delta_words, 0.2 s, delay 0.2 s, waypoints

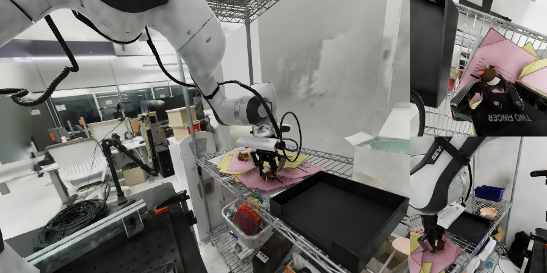R 203 319 519, 1 100 0, -67 0 74, 45. Camera 342, -4 23 97, 99 16 0

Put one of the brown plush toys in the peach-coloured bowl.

R right 5 up 90 near 26 tipaway 0 close 38
